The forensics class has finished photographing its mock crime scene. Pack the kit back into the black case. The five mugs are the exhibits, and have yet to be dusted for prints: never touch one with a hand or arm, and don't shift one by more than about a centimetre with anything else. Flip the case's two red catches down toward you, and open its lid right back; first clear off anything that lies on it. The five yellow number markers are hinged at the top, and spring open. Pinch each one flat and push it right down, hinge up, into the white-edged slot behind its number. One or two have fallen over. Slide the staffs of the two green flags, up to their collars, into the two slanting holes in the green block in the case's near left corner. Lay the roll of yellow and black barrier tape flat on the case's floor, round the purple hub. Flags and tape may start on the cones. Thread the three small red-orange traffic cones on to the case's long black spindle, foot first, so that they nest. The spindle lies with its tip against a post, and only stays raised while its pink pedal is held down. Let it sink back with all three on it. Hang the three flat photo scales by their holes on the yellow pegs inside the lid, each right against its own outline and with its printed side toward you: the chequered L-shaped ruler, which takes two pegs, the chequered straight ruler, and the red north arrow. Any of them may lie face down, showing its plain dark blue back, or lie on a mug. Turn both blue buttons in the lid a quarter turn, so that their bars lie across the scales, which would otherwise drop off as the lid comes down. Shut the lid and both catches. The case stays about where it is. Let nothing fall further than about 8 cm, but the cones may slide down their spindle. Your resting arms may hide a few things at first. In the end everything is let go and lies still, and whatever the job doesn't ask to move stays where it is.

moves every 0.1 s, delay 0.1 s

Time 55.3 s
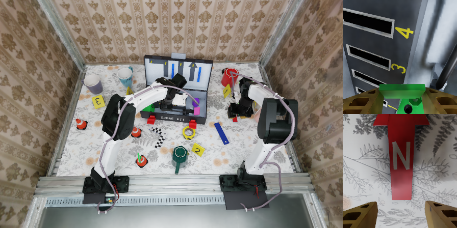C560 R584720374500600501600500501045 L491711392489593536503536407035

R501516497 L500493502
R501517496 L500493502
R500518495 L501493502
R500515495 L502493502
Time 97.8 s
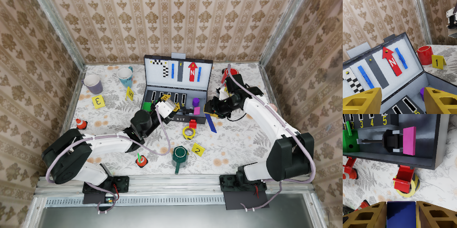C560 R538688364445582518581557487027 L503666366566499575571535438039

R477479499487505517490 L508481452514517503500
R476478500486505517490 L508479451515517502506
R476478499484506517490 L508478449516517502506
R478478500485505515490 L506480454514515501500
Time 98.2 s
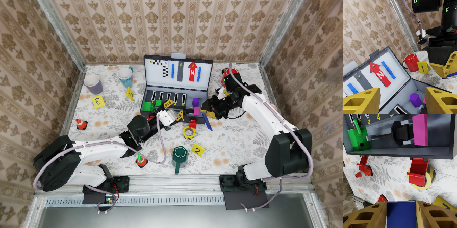C560 R534686364437577512572564473027 L507663354577496563558545432044

R475478498483505516490 L504480456514515500500
R474477497482504517490 L503483460513513499500
R476479497485503515490 L501487466511511499500
R475478496483503515490 L500488471509509498500
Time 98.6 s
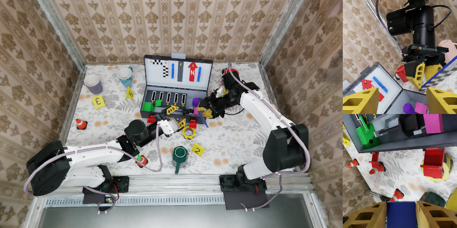C560 R530684364430571506563566459027 L510659345585493553548553430044

R474477496482504515490 L497488477508507497500
R477478497484503514490 L496489479507506497500
R478479498484502513490 L496490482506505496500
R480479499486502512490 L495490485505504496500
